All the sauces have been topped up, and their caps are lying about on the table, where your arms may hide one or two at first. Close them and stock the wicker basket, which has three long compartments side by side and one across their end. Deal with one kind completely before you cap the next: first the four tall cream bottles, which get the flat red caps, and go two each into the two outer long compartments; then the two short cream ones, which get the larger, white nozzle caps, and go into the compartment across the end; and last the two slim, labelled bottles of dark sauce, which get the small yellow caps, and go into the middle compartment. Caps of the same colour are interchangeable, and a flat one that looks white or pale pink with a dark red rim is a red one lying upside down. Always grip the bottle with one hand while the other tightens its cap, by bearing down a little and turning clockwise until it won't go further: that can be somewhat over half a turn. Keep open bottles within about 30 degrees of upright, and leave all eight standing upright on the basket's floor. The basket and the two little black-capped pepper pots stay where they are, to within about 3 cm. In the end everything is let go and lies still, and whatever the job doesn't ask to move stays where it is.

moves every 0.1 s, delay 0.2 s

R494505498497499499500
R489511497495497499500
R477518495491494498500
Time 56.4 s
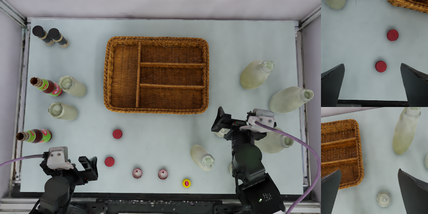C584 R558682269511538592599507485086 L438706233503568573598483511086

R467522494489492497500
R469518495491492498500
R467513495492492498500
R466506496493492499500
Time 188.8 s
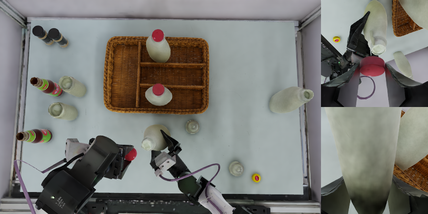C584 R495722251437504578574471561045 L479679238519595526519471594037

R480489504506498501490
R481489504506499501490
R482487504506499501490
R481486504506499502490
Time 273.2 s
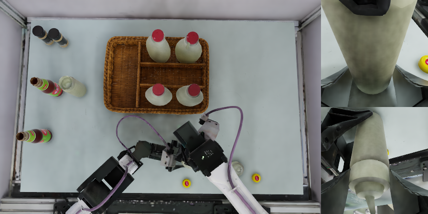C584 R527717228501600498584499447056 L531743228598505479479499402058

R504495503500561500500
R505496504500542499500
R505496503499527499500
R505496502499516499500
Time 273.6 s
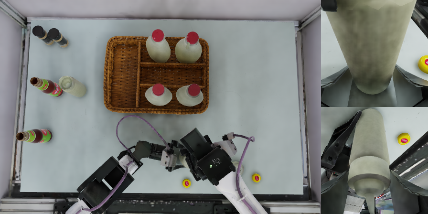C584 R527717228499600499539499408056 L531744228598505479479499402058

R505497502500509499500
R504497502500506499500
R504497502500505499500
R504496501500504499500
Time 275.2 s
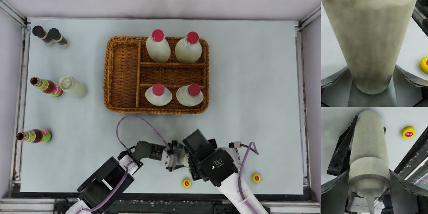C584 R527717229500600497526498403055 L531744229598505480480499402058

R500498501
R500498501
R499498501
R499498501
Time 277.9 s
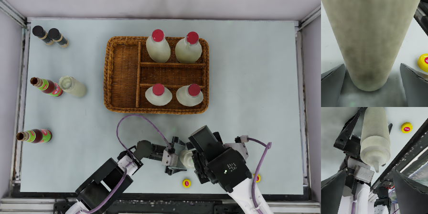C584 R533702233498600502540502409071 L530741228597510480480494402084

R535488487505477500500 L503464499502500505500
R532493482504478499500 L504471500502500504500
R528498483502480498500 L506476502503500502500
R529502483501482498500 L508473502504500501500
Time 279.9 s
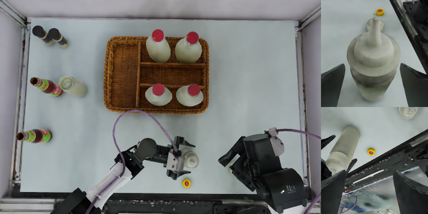C584 R557696226496599513574511434071 L531724229597516481481498402084

R501502495 L500502500
R500500497
hold
hold
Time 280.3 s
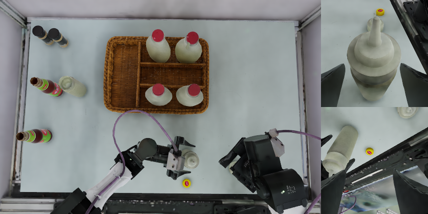C584 R557697225496599512574511434071 L531724229597516481481498402084

hold
hold
hold
L500502500500500500460
L500502500500500500460
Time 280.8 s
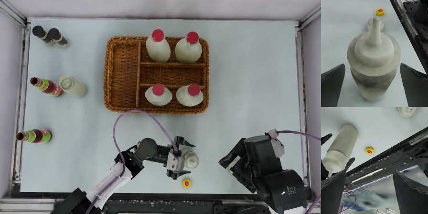C584 R557697225496599512574511434071 L531724229597516481481498402084

L500502500500500500466
L500502500500500500483
L500502501500500500483
L500502501500500500483
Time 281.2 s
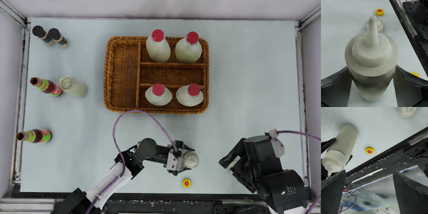C584 R557697225496599512574511434071 L531724229597516480481498402058

R501502501500495500500 L498498499498500502490
R502504501501491500500 L497494498496500504490
R503508501501485499500 L497479498496500504490
R504511501501480498500 L497465498497500503490
R502508502502484499500 L496465497
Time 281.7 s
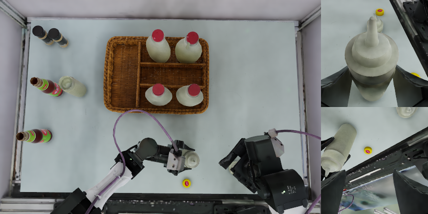C584 R558698224496599510578509438071 L532724229597517480481496402058

R503511504503481499500 L499451498
R505513504503478499500 L502437502505500494490
R504511505503482499500 L504437503507500492490
R504511505503479499500 L494438510508497492490
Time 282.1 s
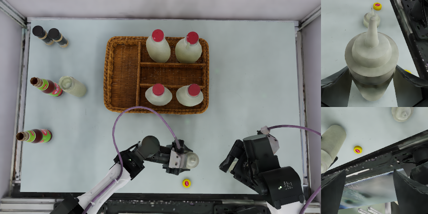C584 R559702222496600507588507452071 L530721228595524480483487402058

R505512506503477499500 L483446516506494494490
R505515505503476499500 L473452524504491496490
R506515505503477499500 L467452532505488496490
R505513506503478500500 L464451535506487495490
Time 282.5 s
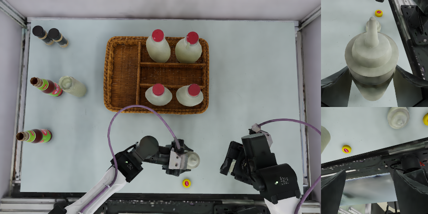C584 R562706221497600505595505470071 L527713231596525485488488402058

R503508507504484500500 L476456524507492494490
R502507507504484500500 L476456521508493494490
R502508507503484500500 L475457522508493495490
R503510506503482500500 L469454527508491495490
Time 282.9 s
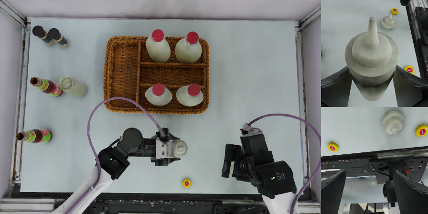C584 R564710221497600504599504487071 L518709240596527498501487401058

R503508506503485500500 L473453525509492494490
R503509506503485500500 L473451526510492494490
R503509506503484500500 L473453524510492494490
R504511505503483500500 L468453527509491495490
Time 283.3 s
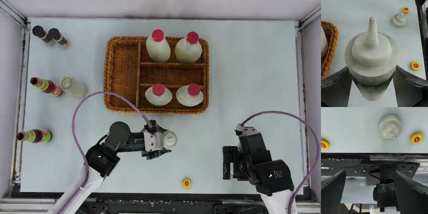C584 R565712221497600503600503502071 L509706247596529508512486402058

R503508506503486500500 L472455524510492495490
R503508506503486500500 L472453525510492495490
R503508507503485500500 L473453524511492495490
R504511506503483499500 L468453528510491495490
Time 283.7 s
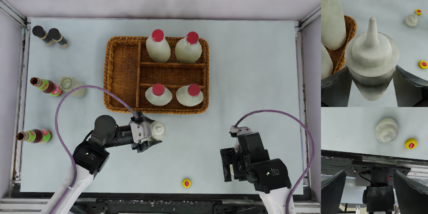C584 R567715220497600501599502515071 L501703255594530518523486404058

R503509506503485500500 L472455524511492495490
R504509506503485500500 L473455526512491496490
R504509506503484500500 L474456526512491496490
R505510506503483499500 L470455531512490496490
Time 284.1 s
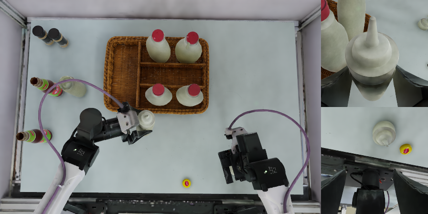C584 R568719220498600500595502531071 L491700264591531529534486407058

R504508506503485499500 L473456529512491496490
R504508507503485499500 L475459533512490497490
R504509507503484499500 L479464536511490497490
R505511506503483499500 L478467541510489498490
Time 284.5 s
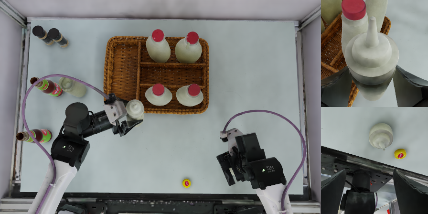C584 R569721220498600499591502542071 L484695272587530539544489411058

R504509506503485499500 L479471537509490497490
R504508506503485499500 L481470540509489497490
R505508506503485499500 L484469542510489496490
R505510505503484499500 L486465549511488496490
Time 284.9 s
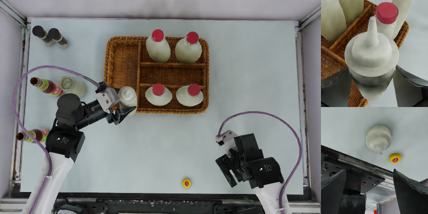C584 R571725219498600498584503554071 L478696282582531548553490416058

R505508505503486499500 L487465543511490496490
R504507506503487499500 L487463545512489495490
R504506506503488499500 L488461547513488495490
R504507505502488499500 L489460553514487494490
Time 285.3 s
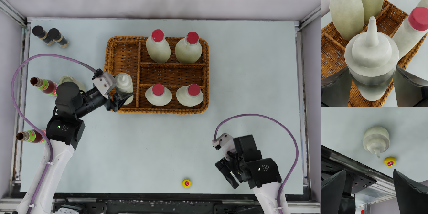C584 R572728218499600497576503565071 L475698293576533556562490422058

R503506504502491499500 L490459544514489495490
R503504505502493499500 L490460545515489495490
R502504505503494499500 L490459547515489494490
R502503505503495499500 L490456552516488494490
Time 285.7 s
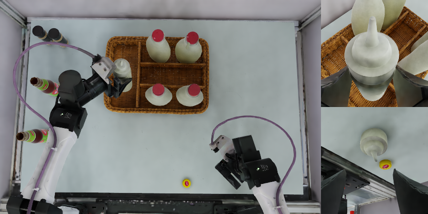C584 R573730218500600497570503571071 L473700305570534563569491429058

R501503504502496499500 L491456545516490494490
R501501505502497500500 L491457539516491494490
R500500505502498500500 L492454534516492494490
R500500505 L492452533517493494490
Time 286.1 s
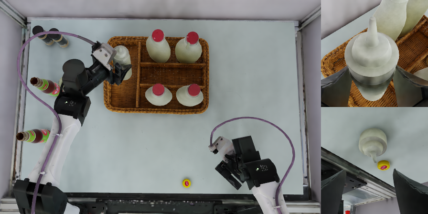C584 R574730218500600497567502574071 L472703317563533570576492436058

R500500504 L493451531517493494490
R500500504 L493451527516494494490
R500500503 L494449523516495495490
L495449521516496495490
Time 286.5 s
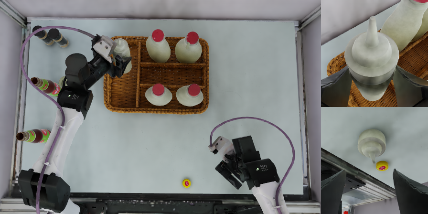C584 R574730219500600498567502574071 L471704322560532574579492439058

L496449519516497495490
L496450519516497494490
L497451519516497494490
L497451518516498494490
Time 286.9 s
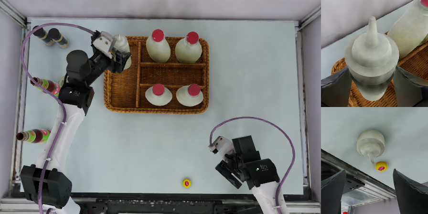C584 R574730219500600498567501575071 L471704326558532575581493441058

L497449516516498495490
L497446513516499495490
L497444512516499495490
L497445511516499495490
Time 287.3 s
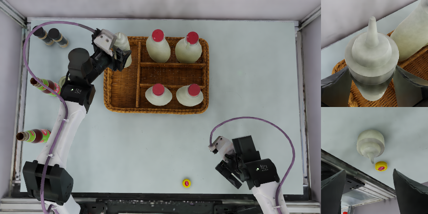C584 R574730219500600498567501575071 L471706328557532576581493443058

L497447510515499495490
L497449509515499495490
L497451509515499495490
L497457507513499496490
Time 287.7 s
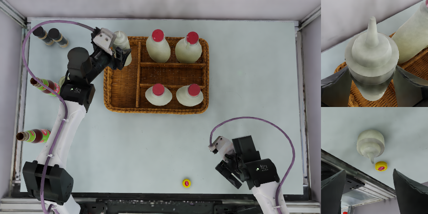C584 R574730219500600498567501575071 L471703329557529577582493443058

L497465504510500497490
L499473501508500498490
L501480498506501499490
L502485496504501500490
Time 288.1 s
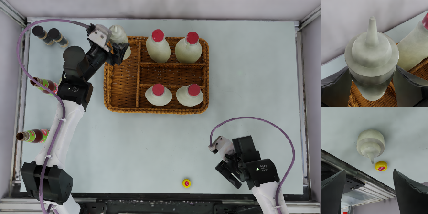C584 R574730219500600498567501575071 L470696331556521580582495444058

L502491496
L502498497
L503505498
L503510499
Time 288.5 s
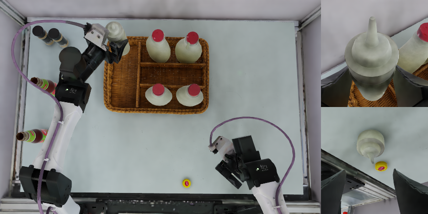C584 R574730219500600498567501575071 L470690331556516581582498443058

L502511499497501501490
L501511499
L500510499
L501510499
L500510500
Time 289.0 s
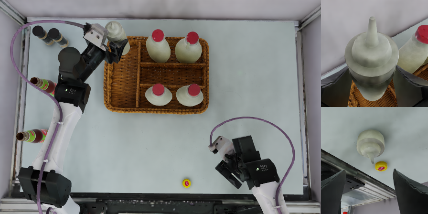C584 R574730219500600498567501575071 L470689331557516581582498443058

L500510500
L500508500
L500507500
L500506501
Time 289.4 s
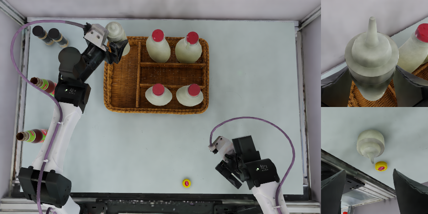C584 R574730219500600498567501575071 L470690331557517581582497443058

L499505501
L500505501
L500504501
L500504501
L500504501
L500504501
L500504501
L500504501
L500504501
L500504501
L500502500
